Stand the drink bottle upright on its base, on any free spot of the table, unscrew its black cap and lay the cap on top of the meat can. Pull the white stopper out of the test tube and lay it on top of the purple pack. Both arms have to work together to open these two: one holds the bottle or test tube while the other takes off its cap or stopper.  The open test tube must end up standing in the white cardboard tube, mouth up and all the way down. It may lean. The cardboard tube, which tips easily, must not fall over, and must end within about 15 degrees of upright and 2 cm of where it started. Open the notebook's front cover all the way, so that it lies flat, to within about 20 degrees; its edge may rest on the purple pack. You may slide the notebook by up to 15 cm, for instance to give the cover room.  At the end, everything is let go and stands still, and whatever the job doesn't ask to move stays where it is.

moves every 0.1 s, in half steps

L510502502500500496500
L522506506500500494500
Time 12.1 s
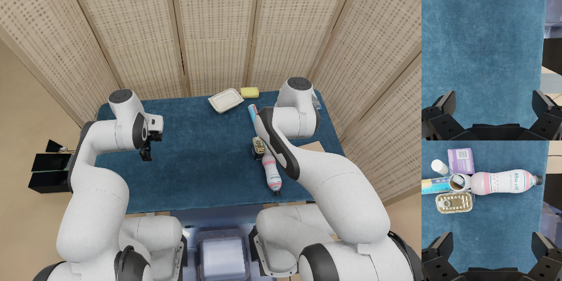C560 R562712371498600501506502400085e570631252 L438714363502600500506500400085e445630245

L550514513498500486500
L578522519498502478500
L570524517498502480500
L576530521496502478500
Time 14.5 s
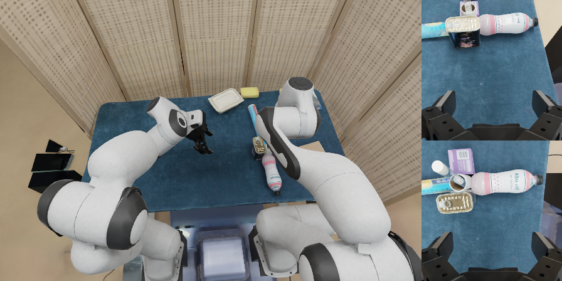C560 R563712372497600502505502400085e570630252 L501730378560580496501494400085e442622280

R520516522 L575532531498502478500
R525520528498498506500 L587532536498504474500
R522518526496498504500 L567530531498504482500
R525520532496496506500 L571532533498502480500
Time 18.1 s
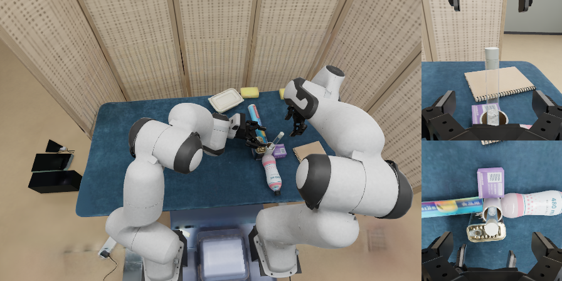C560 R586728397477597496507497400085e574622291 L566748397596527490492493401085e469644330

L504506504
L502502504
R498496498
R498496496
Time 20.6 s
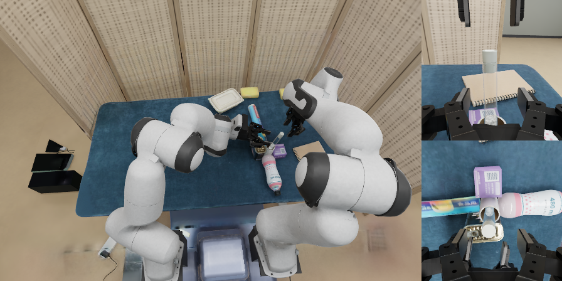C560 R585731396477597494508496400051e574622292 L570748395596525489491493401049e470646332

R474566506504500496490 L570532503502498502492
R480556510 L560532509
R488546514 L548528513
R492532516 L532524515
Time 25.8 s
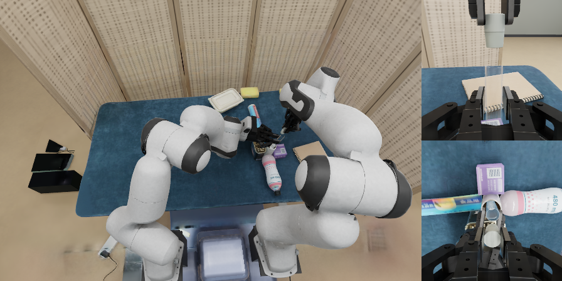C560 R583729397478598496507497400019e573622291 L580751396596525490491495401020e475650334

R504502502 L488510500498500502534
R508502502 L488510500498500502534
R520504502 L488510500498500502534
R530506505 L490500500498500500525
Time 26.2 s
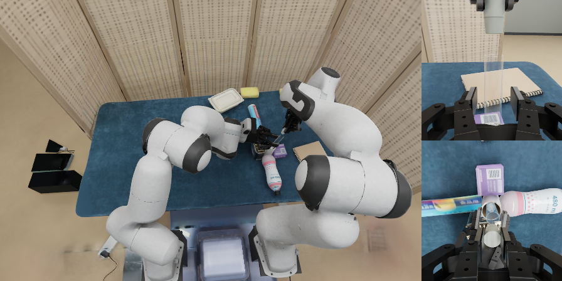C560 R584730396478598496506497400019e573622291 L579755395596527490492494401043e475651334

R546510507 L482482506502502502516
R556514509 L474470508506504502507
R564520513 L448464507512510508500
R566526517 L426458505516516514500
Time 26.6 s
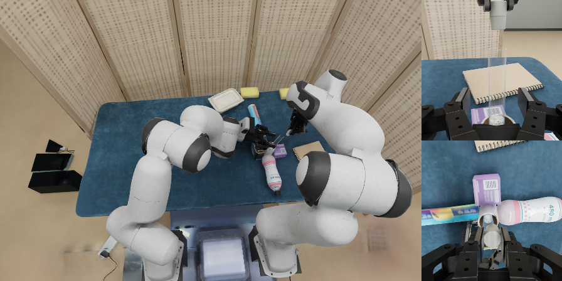C560 R591732395478597495506496400019e574622293 L576755397595530489490497401054e474650334

R560538519504496498490 L416456492522522520500
R552548521504494496490 L414454478524524522500
R536560521504494496490 L433462457526526526500
R522568520506494498490 L451470439527528529500
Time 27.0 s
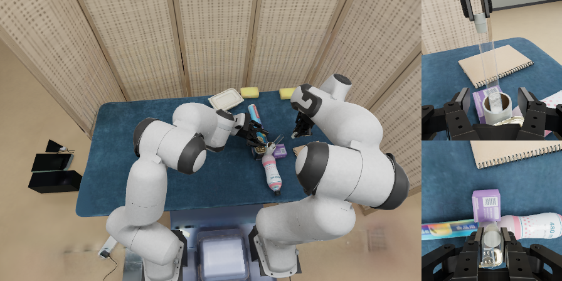C560 R598739396480598495508496400019e575623298 L566753396589543482477508403054e471645330

R508576518506494498490 L465480427529528533500
R496582514506496500490 L473486423531530533500
R488580512508496500490 L473488423533530535500
R482578512508498500490 L469488425533530533500
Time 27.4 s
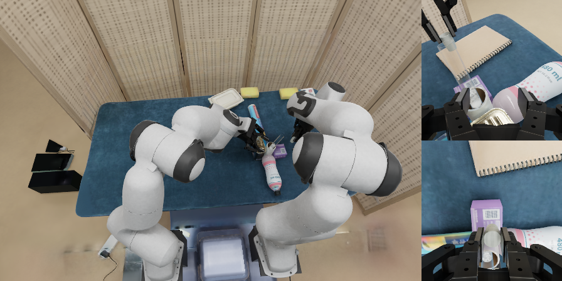C560 R599750396481598495510496401019e575624305 L564753387577560478460518410054e471640323

R478568514508498500490 L467486427533530533500
R478562514508498502490 L465486429533528533500
R478552514508498502490 L467488433533528535500
R482546514508498502490 L473490437531526535500
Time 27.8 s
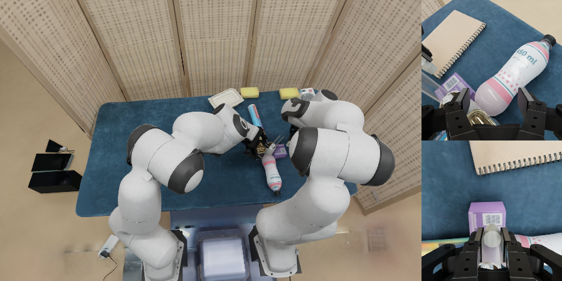C560 R596759396481598495511497401019e574625311 L561755378562575478442525422054e471635315

R482542512506500500490 L481494442531526535500
R482540512506500500490 L487498446531526533500
R484536512506500500490 L491502450533526533500
R484532512506500502490 L495504454533526533500
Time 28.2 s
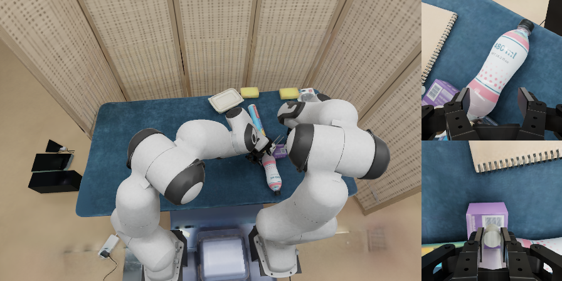C560 R594764395482598495511497401019e574626314 L562757371545588483426526437054e473633310

R486528512506500502490 L495504456533524533500
R488524514506500502490 L497504458533524533500
R492518514506500500490 L497504460533524531500
R492514514508500500490 L499502464533524531500
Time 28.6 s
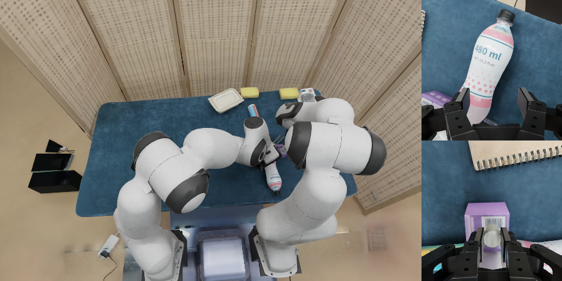C560 R593767395481598495511497401019e573627317 L564760364527596494414521455054e476633305

R494510514508500500490 L508502474533524531531
R494506512508500500490 L518502484533524531531
R494504512506502500490 L530504497533522529528
R494504512506502502490 L540506507529520527519
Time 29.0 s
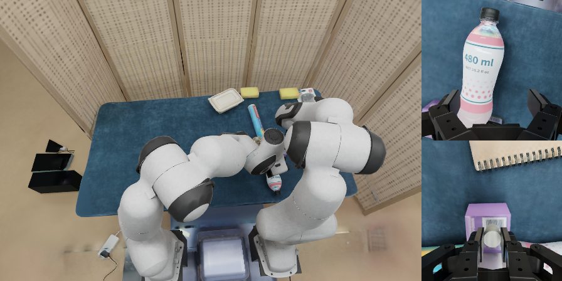C560 R593768396481598495511497401019e573627317 L567761360512599508405514472080e479634302

R494504512506502502490 L538506513524514522510
R496504508 L532506517520510520500
R498502506 L526504520516508518500
L522502518514506516500
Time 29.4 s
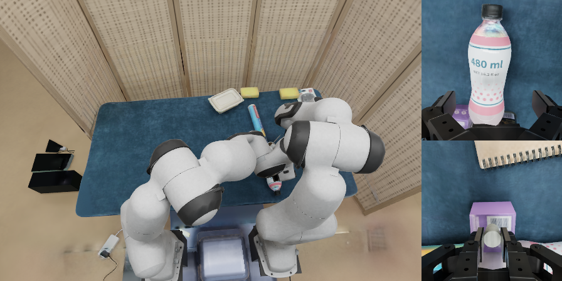C560 R592768397481598498510500401019e573627318 L572763361505599517402508482085e485636301

L520500518514504514500
L518498516514504512500
L518498514514504512500
L518498512514504514500
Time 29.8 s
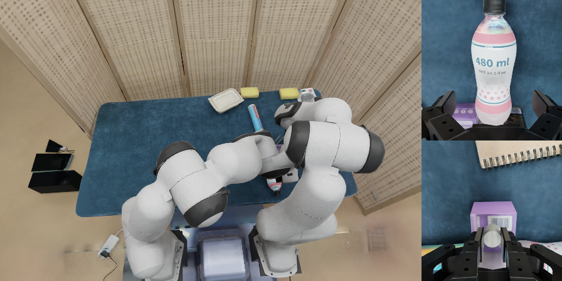C560 R592768397481598498511500401019e573627318 L574764361500598522401503488085e488639300

L512496512510500510500
L508494512506498508500
L502492512504494504500
L498490514504494504500
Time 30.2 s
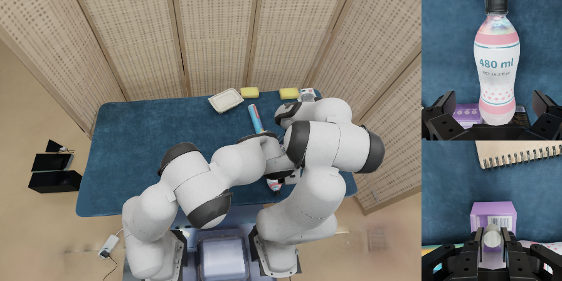C560 R592768397481598498510500401019e573627318 L576765361498597524401501490085e490640300

L498490512504494502500
L498490510504494502500
L498490508
L500494504
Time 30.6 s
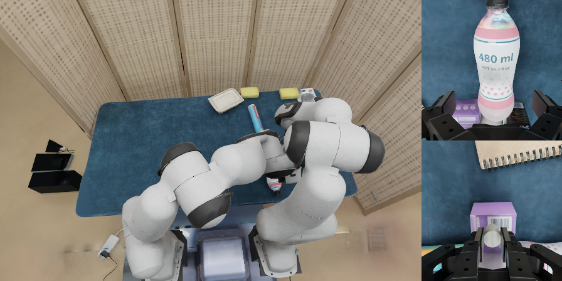C560 R593768397481598498510500401019e573627318 L576764363497597525401500488085e490640300

L500496500
hold
hold
hold
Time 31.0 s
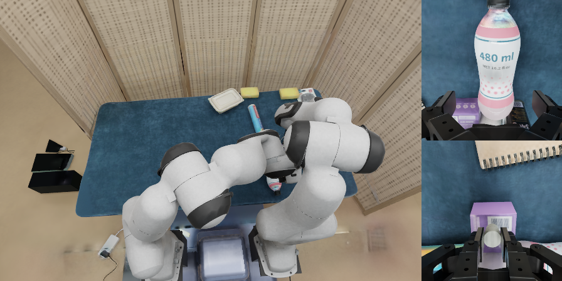C560 R593768397481598498510500401019e573627318 L576763363497597526401500487085e490640300

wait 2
R498502500 L496510502
R498506498 L496520504
R496512498 L494550508500502500500
R494518496 L494576512
R494520496 L496596518
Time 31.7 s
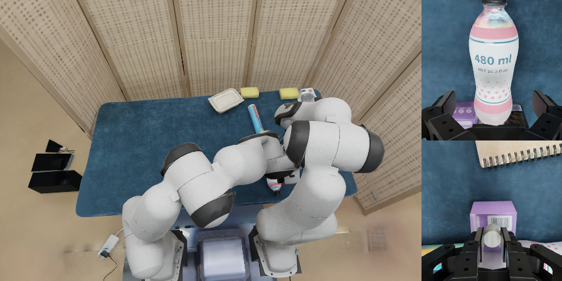C560 R592769397480598498510500401019e573628318 L574769364495596526401498487085e493642301

R494522496 L498606522500504498500
R496518496 L502596522
R496514498 L506580524
R496510498 L512552520500502494500
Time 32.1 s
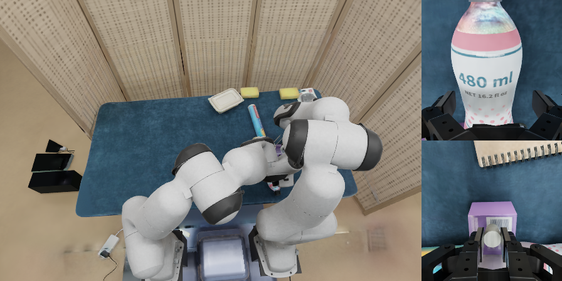C560 R592770397480598497511499401019e573628319 L572782365494596526401497488085e498648304

R498506498 L514532518500502494500
R498506498 L514516514500500494500
R498506498 L514506510500500494500
R496506498500500498531 L514504508500500494460
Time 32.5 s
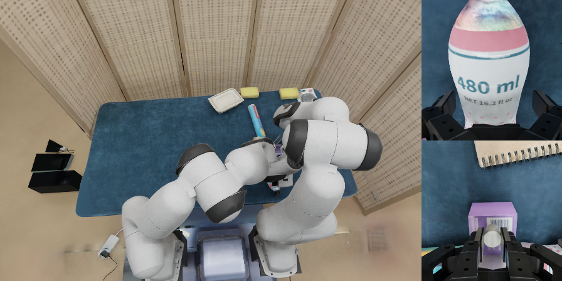C560 R592771397481598498511500401019e572628320 L573785367494596526401497488083e500650305

R496506498500500498531 L512504506500502494460
R498504498500500500531 L510504506500502494460
R500502500500500500523 L508506506498500494460
R502500500500500500514 L504506502498500496460
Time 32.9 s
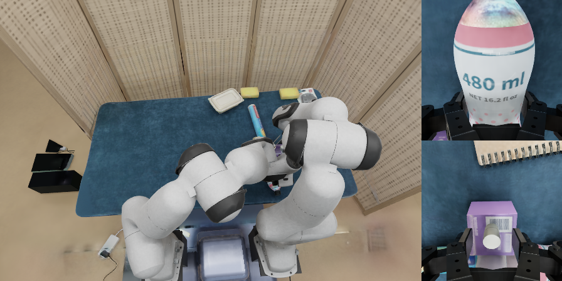C560 R591771397481598498511500401047e572628320 L574785367496596526401499489053e500650305

R504498500500500500506 L502504500498500498460
L500506500498500498460
L500506500498500498460
L500506500498500498460
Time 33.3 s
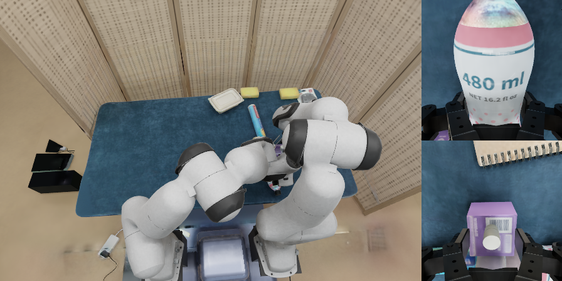C560 R591771396481598498511500401050e572628320 L574785367496596526401499488051e500650306

L500506500
L500506500
L500506500
L500506500
R500492500 L500498496
R502488500 L502488494
R504472502 L500466484496500498490
R508458502 L500444476494498496490
R514434502 L495428468482494492490
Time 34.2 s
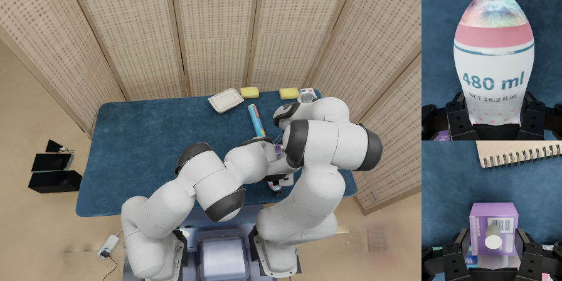C560 R592770397481598499511501401050e573628318 L575784367497597525401500488051e499650306

R520414498 L487414462472490485490
R526398494496504500535 L473410459460488483490
R530388493496504500535 L463414461456488481490
R524408490496504500532 L463428467464492485490
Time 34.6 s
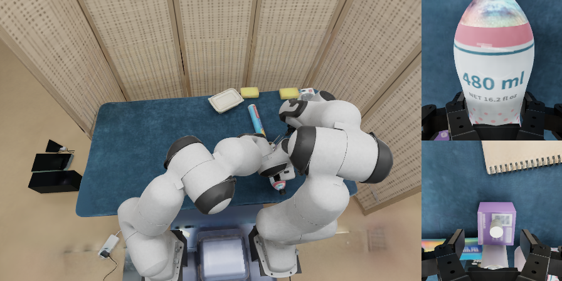C560 R596758399482598500512502401066e574625310 L574776364504600509402506480051e492645310

R518408486496506498524 L463434463464492483490
R514406484494506498515 L467436455462492483490
R510420482492506498507 L473442453466494483490
R498414480494506496500 L471440457464494483490
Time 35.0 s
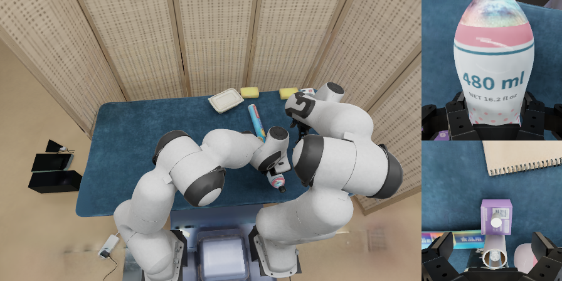C560 R598746399483598501511503401085e574623302 L571772361512599493404509472051e485641313

R490408474494506494500 L467440461462494481490
R487422472494506496500 L469444465466494483490
R471420467494506494500 L461448471466494481490
R459420463494506494500 L455450473464494479490
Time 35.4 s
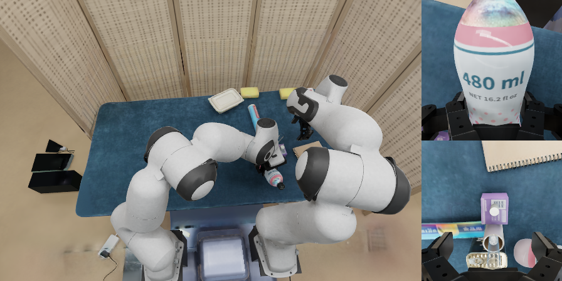C560 R596735397484599501510503401085e574622293 L567769360520596478407511465051e480639315

R457428461494506494500 L459454473468494481490
R445434455494508492500 L452454477466492479490
R437440447494508492500 L450454477462492477490
R445456447494508492500 L458454475468494479490
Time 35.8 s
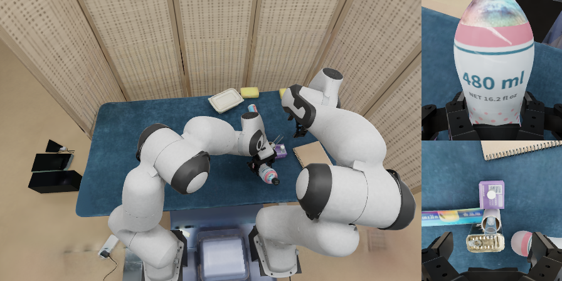C560 R588726395487599501509502400085e573622284 L560767360528589464410511457051e475639318

R437468443496508492500 L456454477466494479490
R429478437496508492500 L458454477464492477490
R435486441496506494500 L466454475468492477490
R429490437496506492500 L464456481466492477490
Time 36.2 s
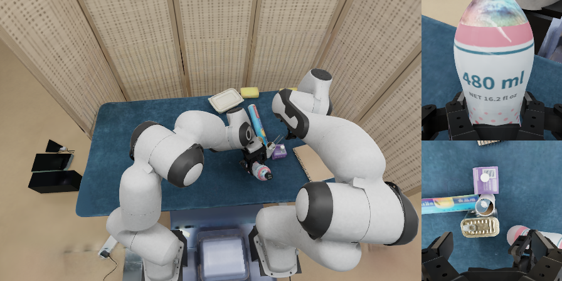C560 R578723390489599501507502400085e571623276 L553766360537580452414510451051e470639322

R425494435496506492500 L464458483464490475490
R431496437496508492500 L470460485466492475490
R425496437496508492500 L470466491466490475490
R423496435496508492500 L470472497465490473490
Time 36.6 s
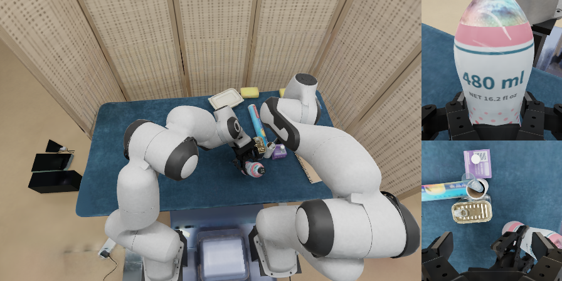C560 R567723385492600501506501400085e570624269 L546764361545569443417508444051e466639325

R429496439496508492500 L476474498467490473490
R425496437496508494500 L476474504465488473490
R423496437498508494500 L478472510463488471490
R429496441498508496500 L484468512465490471490
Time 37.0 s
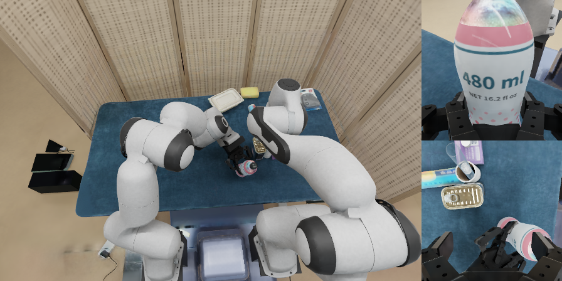C560 R555723379496600501505501400085e569626264 L539764361553555436421504438051e463643331

R425496439498508496500 L490472514465488471490
R429496441496508498500 L496474512467488471490
R435496445496508498500 L502476508469490473490
R451496453496508498500 L508474504474492476490
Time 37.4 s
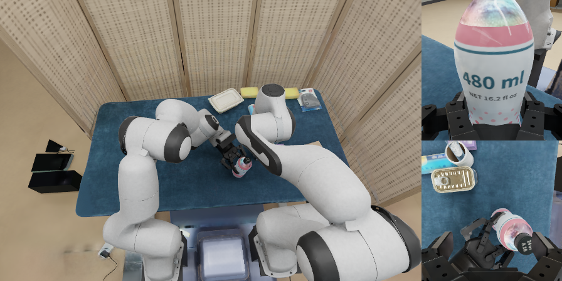C560 R545722374499600501505501400085e569627260 L535765363560542432425500433051e460648338

R459496457496508498500 L514476502480494478490
R467498461496508500500 L518476502482494480490
R469498463496508500500 L518474500484494480490
R473498463496508500500 L518474500486494480490
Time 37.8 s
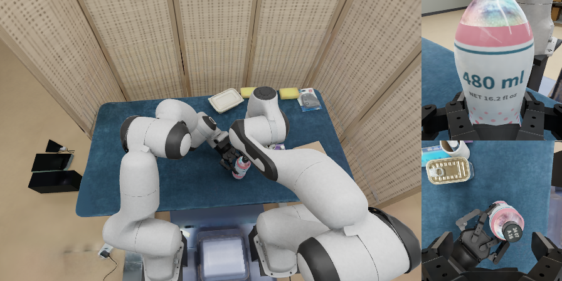C560 R540722371500600501504501400085e569628258 L535767363563535431427497432051e459651341

R477498466496508500500 L516472500488496482490
R481496468496508500500 L514470500490496482490
R483496470498506500500 L516470502492496482490
R483496468498506500500 L516470500492496484490
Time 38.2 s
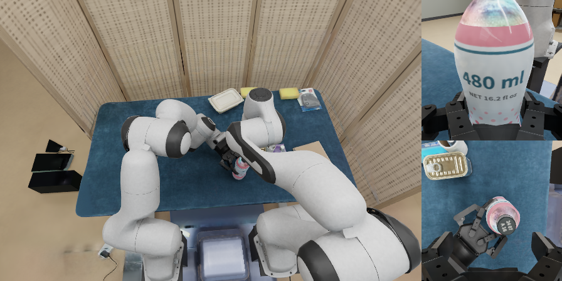C560 R537722370500600501503501400085e569628258 L535769364565532431428497431051e458653343

R481498468496506500500 L516472500494498484490
R485498470496506500500 L516472500494498486490
R490498474496506500500 L516472498496498486490
R496498476496508500500 L514470498496498486490
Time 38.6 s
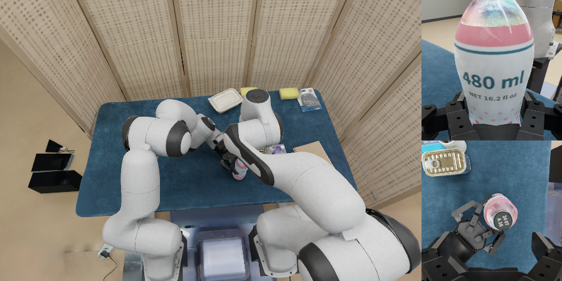C560 R535722369501600502503502400085e569628257 L535769364565531431428497431051e458654344

R498498476496508502500 L514470498496498486490
R498498476496506502500 L514470498496498486490
R498496476496506502500 L514470498496498486490
R498496480 L512474498496498488490
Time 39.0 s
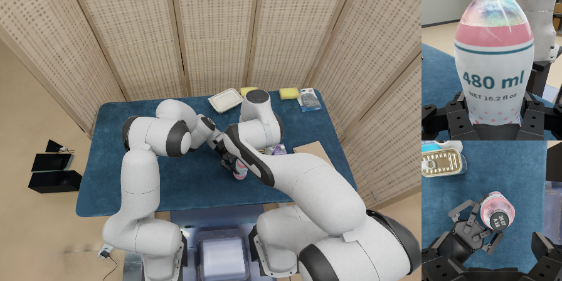C560 R535722367500600500502500400085e570628256 L536767364566528431428498431051e458654344

R498496486 L508480500498498492490
R500498494 L504488500
L500492500
L498496500
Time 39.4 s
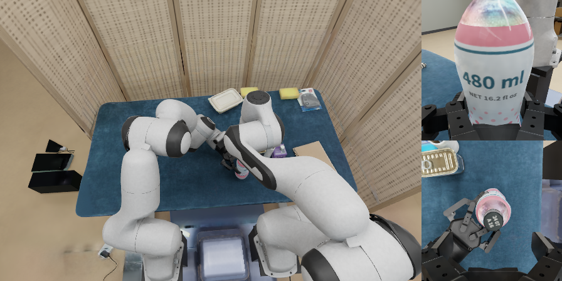C560 R535722366500600500500500400085e571629255 L537765364568526431428500430051e458654344

hold
hold
hold
hold
R500510502500500498475 L498502498
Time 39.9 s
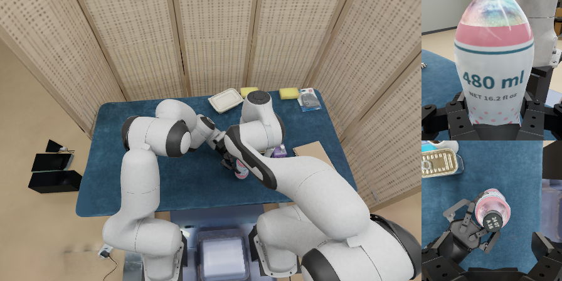C560 R535722366500600500500500400084e571629255 L537765364568526431429500430051e458654344

R500518502500500498475 L498506498
R502540500500500500478 L498516498
R504560502500500500487 L498524498
R504574506 L500528498
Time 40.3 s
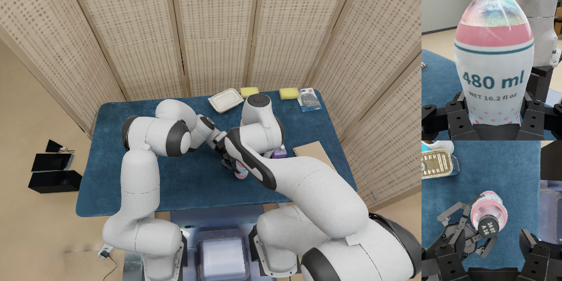C560 R536726364500600499500499400060e571629256 L537766364568526431429500430051e458654344

R504582508 L500530498
R500574510 L502528498
R498564510 L502524500
R494544512 L504520502
